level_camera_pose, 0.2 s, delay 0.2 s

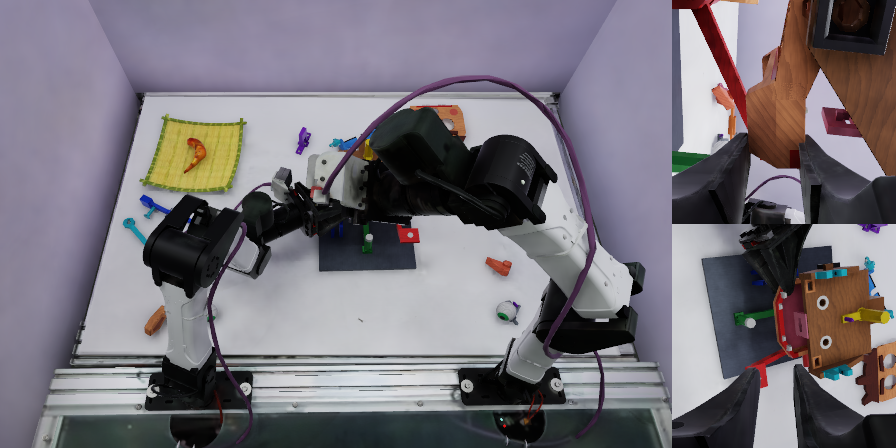R 51 573 362, -58 71 40, 7 -45 89, 18. L 22 840 507, 85 7 52, 1 -99 12, 27. Camera 954, 1 87 49, 100 -1 0
R513643341442571540507455589018 L505710377585507552501401512027

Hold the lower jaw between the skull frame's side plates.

L505709377585502553500400505000
